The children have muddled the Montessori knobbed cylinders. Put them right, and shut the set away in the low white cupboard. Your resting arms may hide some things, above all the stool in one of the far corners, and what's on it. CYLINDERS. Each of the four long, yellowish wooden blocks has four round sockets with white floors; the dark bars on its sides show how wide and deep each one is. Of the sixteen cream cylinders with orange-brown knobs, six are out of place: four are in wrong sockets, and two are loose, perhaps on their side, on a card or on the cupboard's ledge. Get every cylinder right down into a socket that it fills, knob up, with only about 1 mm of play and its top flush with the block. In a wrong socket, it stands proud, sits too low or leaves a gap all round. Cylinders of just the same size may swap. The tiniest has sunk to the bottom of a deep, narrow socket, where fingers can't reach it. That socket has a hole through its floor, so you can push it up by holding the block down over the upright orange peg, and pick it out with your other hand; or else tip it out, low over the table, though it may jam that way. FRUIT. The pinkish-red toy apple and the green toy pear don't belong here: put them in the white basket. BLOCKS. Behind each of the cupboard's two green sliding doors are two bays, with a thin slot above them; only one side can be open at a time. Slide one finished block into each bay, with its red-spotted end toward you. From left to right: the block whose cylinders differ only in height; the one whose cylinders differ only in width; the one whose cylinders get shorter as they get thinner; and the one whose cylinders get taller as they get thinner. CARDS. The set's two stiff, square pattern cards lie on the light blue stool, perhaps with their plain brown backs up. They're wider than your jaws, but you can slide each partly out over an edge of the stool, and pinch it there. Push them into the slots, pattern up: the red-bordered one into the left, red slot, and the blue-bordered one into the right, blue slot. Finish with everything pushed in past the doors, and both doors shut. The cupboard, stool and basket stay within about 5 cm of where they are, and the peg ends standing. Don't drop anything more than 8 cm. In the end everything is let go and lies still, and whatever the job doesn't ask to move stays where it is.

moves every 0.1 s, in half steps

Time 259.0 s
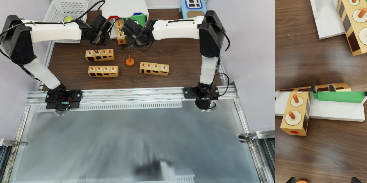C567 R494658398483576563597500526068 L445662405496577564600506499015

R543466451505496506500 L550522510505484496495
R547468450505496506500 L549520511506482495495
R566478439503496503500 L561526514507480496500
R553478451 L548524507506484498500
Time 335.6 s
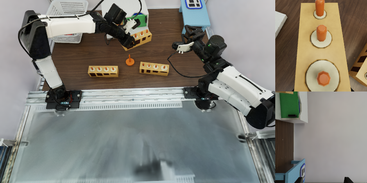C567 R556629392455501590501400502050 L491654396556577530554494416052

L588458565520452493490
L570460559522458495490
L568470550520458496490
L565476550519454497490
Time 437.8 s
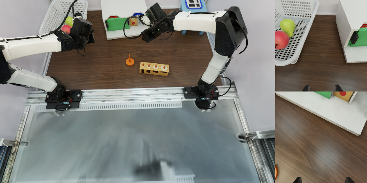C567 R510659408463581545576499565053 L422646404484550585598501517030

R525502430497454505522
R523498428498452507522
R523506428498454504515
R522506424498452507500
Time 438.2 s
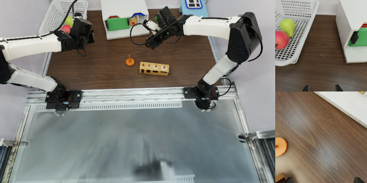C567 R516658398455581538564500577074 L422646404484550585598501517030

R523510421499450508500
R525518424498454507500
R525518421501452510500
R523516421502452512500
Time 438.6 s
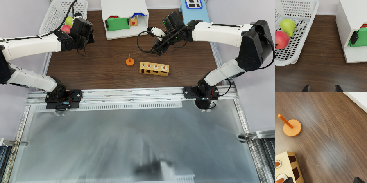C567 R521659387447580528549502587074 L422646404484550585598501517030

R523522421502454512500
R521524422502454514500
R516524429503458516500
R516526435502460514500
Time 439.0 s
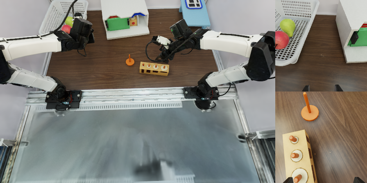C567 R527663376440578520534502594074 L422646404484550585598501517030

R509522443503464513500
R502512459503470513500
R500512466502476512500
R500512469501478510500
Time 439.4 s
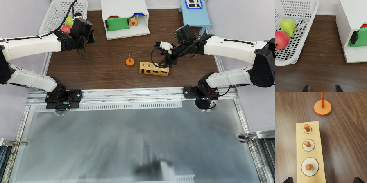C567 R529665371436575515524502597074 L422646404484550585598501517030

R501514470501480510500
R500514472501482510500
R499512474499482508500
R499512474499484508500
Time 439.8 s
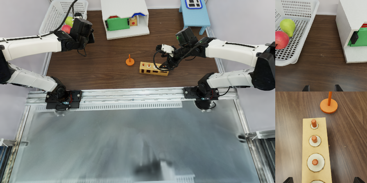C567 R530666368434574513520501598074 L422646404484550585598501517030

R499510474498484510500
R501512476498486510500
R497508481498488507500
R494506487498488507500
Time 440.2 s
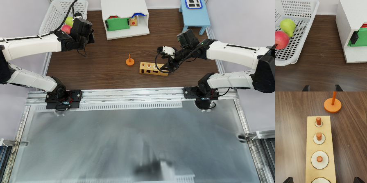C567 R531667366433573511517501599074 L422646404484550585598501517030

R494506490498490507500
R494506490497490505500
R494506490497490505500
R495506491497492505500
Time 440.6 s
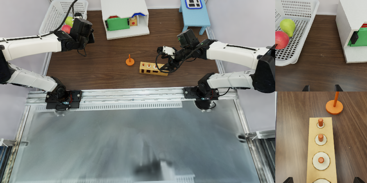C567 R530666366431572510515501599074 L422646404484550585598501517030

R496508493497494503500
R499508496
hold
hold
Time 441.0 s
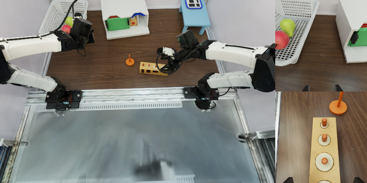C567 R530667365430571507512502599074 L422646404484550585598501517030

hold
hold
R503520503
R504540505500504500500
R505540503
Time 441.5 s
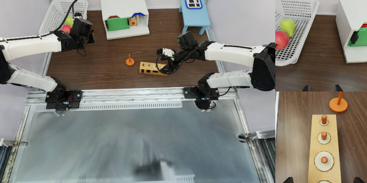C567 R531671365431572507513503599074 L422646404484550585598501517030

R503540503
R495526509
R495528509
R495524507
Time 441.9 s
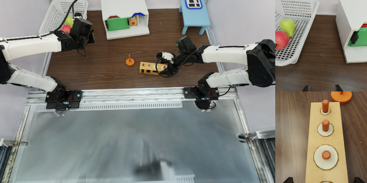C567 R531677364431572506513503599074 L422646404484550585598501517030

R496518508
R495512509
R495514507
R497516505
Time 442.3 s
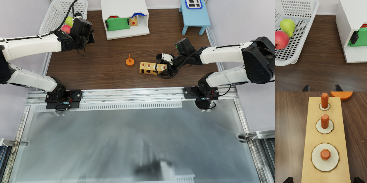C567 R531680365430572507513503599074 L422646404484550585598501517030

R498516504
R498514504
R498510504
R498504504
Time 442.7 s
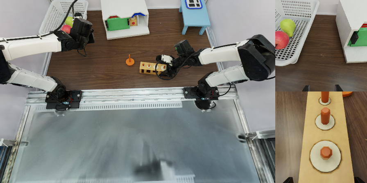C567 R531683365430571507513502599074 L422646404484550585598501517030

R498500504
hold
hold
hold
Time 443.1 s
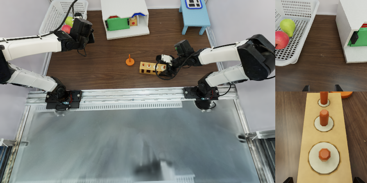C567 R530682365430571508513502599074 L422646404484550585598501517030

hold
R500502500499502498460
R500500500499502498460
R500500500499502498460
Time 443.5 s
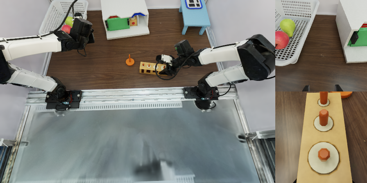C567 R530682365430571508513502599052 L422646404484550585598501517030

R500500500499502498460
R500500500499502498460
R501500502499502498460
R501476502
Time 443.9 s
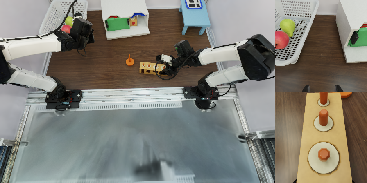C567 R530682365430571508513502599052 L422646404484550585598501517030

R503452503
R501432502
R497416505
R486426509505496506490
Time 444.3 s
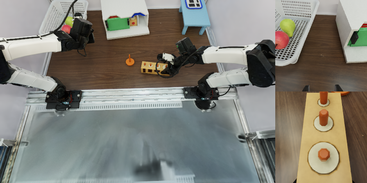C567 R533678364433574507516505599052 L422646404484550585598501517030

R482440513508496509490
R483458511508494509490
R482462513508494509490
R477458516512494511490
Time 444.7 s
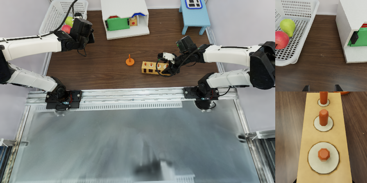C567 R534677363435576505516507598052 L422646404484550585598501517030

R474456519514494514490
R474456522514494514490
R479466515512496511490
R484478508508496509490
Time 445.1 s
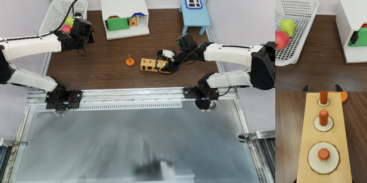C567 R532673365433574508516504599052 L422646404484550585598501517030

R490486503506496508490
R496494501502496506490
R497498497
R499502496
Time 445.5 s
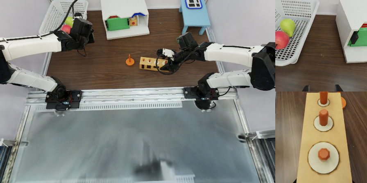C567 R530671366430571508514502599052 L422646404484550585598501517030

R500504497
R503506497
R503506497
R504506499
R504506499
R504506499
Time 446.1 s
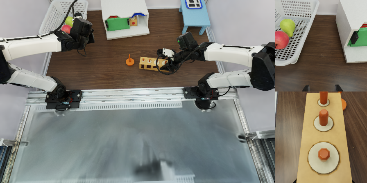C567 R530671366430571508513502599052 L422646404484550585598501517030

R503506497
R503506497
R502506496
R502506496
R502506496
R503506497
R503504497
R502502499
R500500500500500500490
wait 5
R494496515500512500490
R488492529500522500490
R478486552500538500490
R471480574503552500490
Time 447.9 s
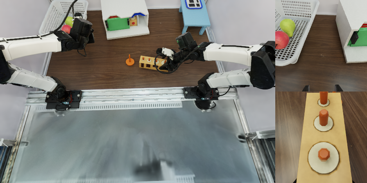C567 R530671367431571510519504598052 L422646404484550585598501517030

R465470589504562502490
R460456604508568504490
R457444614512572505490
R457440617514572507490
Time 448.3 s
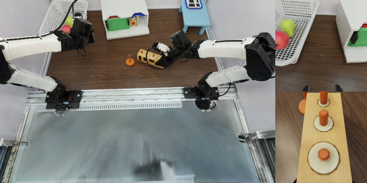C567 R526672375438575523541506591052 L422646404484550585598501517030

R461442616514574507490
R464444613514574507490
R466444612515576506490
R468442611516576507490
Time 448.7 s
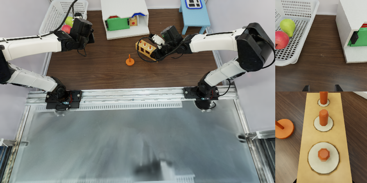C567 R520669388450576541567505574052 L422646404484550585598501517030

R469442609518576506490
R475442607517578504490
R481446605515578503490
R485448601514578501490
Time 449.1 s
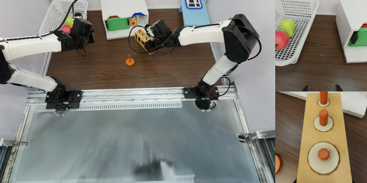C567 R513665400463575554585504552052 L422646404484550585598501517030

R493454595513576500490
R499460589514574498490
R510464565515558496490
R515474555515544496490
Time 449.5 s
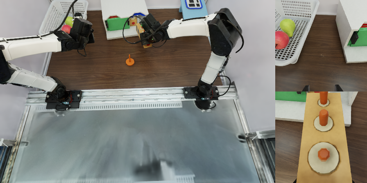C567 R509664410477576561596505529052 L422646404484550585598501517030

R520478549516530494490
R514480551516524494490
R511474548517520496490
R513470549519520497490
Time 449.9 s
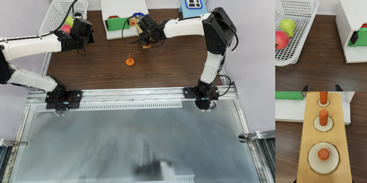C567 R508667412480577561596504526052 L422646404484550585598501517030

R516468550519518497490
R514468551520518499490
R510470552520518499490
R508470550520516499490
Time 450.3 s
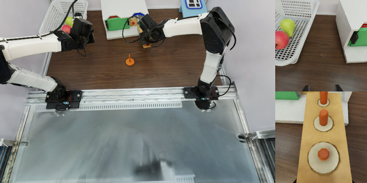C567 R509669414482578560597503524052 L422646404484550585598501517030

R505468553520514499490
R506462550521514500490
R506458545521514500490
R505456540521512500490
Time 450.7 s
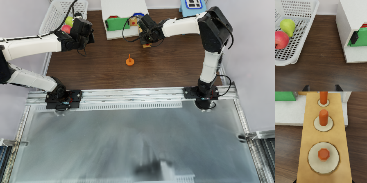C567 R509670416483578561597503523052 L422646404484550585598501517030

R504456536520512499490
R504456536520512499490
R505458535520512499490
R509462532519512497490
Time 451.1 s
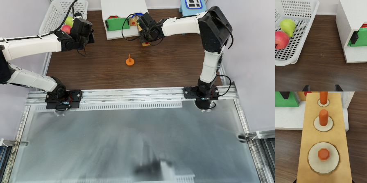C567 R508667418482575563597505522052 L422646404484550585598501517030

R513474525516512494490
R517484517512510495490
R515490511509508495490
R511496507505504496490
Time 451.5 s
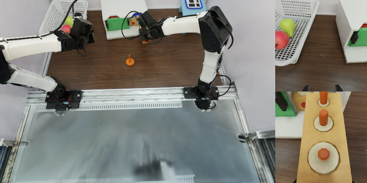C567 R509665420485572567598503519052 L422646404484550585598501517030

R507498502
R504500499
hold
hold
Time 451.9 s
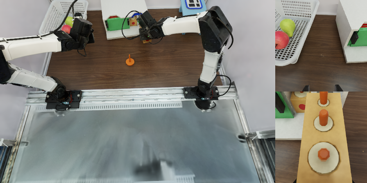C567 R510665421487571569598501518052 L422646404484550585598501517030

hold
R500508500
R500514500
R500518503
R500524503
R498530501
R500538500
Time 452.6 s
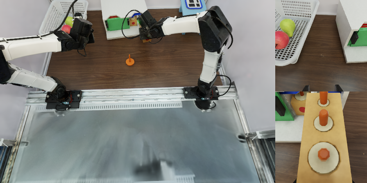C567 R509665422486570570598502518052 L422646404484550585598501517030

R502542499
R503542497
R503544497
R503546495
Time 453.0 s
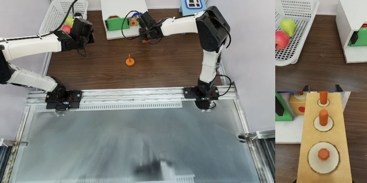C567 R509666423486570570598502518052 L422646404484550585598501517030

R503548495
R503548495
R503546497
R503546500
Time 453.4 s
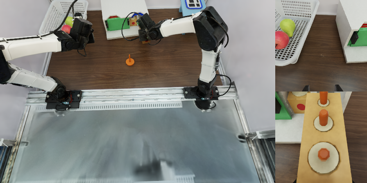C567 R509669424486570570598502518052 L422646404484550585598501517030

R503544500
R503542500
R501540502
R498536504
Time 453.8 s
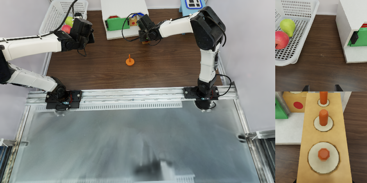C567 R509672426487570570599501517052 L422646404484550585598501517030

R498534507
R495532507
R492524509497496503490
R486516512497496505490
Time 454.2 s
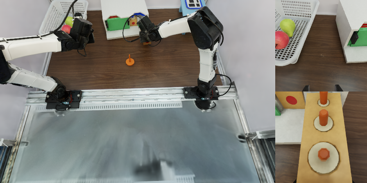C567 R511676427489571570599499516052 L422646404484550585598501517030

R483510514497494505490
R482508515497494505490
R486506514497494505490
R492506512497494505490
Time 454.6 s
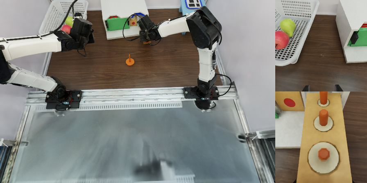C567 R511676430489571570599499516052 L422646404484550585598501517030

R492506506497494505490
R496508508497496505490
R499508508497496505490
R501508507
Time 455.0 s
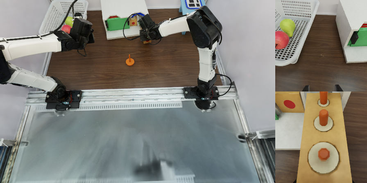C567 R511676431487571569598500518052 L422646404484550585598501517030

R500510506
R498510501
R497510500
R499510498
R499510498
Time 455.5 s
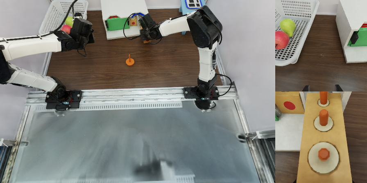C567 R511676431487571569598501518052 L422646404484550585598501517030

R499510498
R497510497
R499510496
R499510496
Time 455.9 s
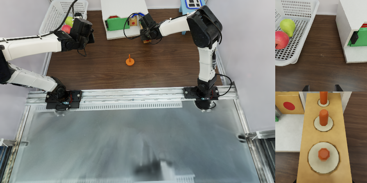C567 R511676432486571569598502518052 L422646404484550585598501517030

R499508496
R499504496
R499504496
R499502496
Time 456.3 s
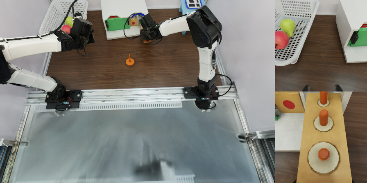C567 R511677432486572568598502519052 L422646404484550585598501517030

R499502496
R500502497
R500502497
R500502497
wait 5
R499506498
R498512501
R500516503
R498516504
R497520505
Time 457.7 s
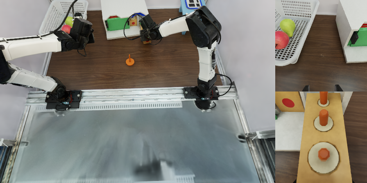C567 R511678432485571569598502519052 L422646404484550585598501517030

R498522507
R500524506
R502522509
R502522512
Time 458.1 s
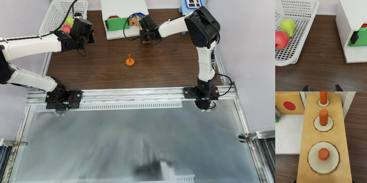C567 R510678433484570570598503519052 L422646404484550585598501517030

R503522513496500495490
R501522517495500494490
R502520522493500495490
R504520520493500495490
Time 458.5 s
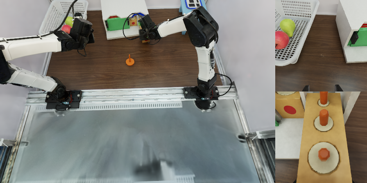C567 R509678435484569571598504518052 L422646404484550585598501517030

R505518519492498494490
R507516518492498494490
R505516519492498494490
R505514519492498494490
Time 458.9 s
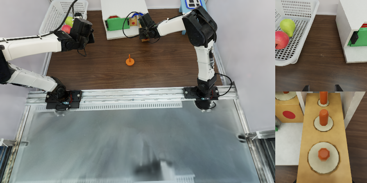C567 R508678438484568571598504518052 L422646404484550585598501517030

R505512519492498494490
R505510519491498492490
R505508519494498492490
R505506519494498492490
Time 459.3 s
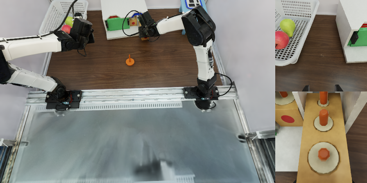C567 R508678440484569570598504518052 L422646404484550585598501517030

R505504519494498492490
R505502522495498494490
R504500523495498494490
R505498522496498495490
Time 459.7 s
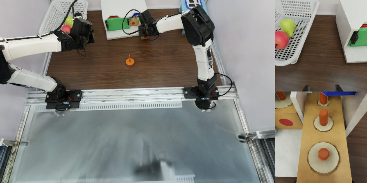C567 R508678442485570570598504518052 L422646404484550585598501517030

R504500517496498495490
R503498513496498495490
R503498510
R503500510
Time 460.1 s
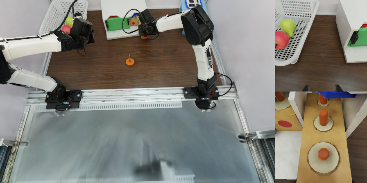C567 R508678443485571569598503518052 L422646404484550585598501517030

R503498510
R503500510
R504498507
R503500503
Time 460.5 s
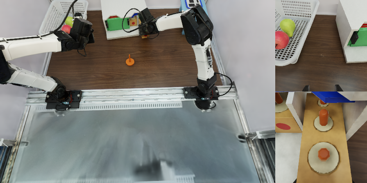C567 R508678444485571569598502518052 L422646404484550585598501517030

hold
hold
hold
hold
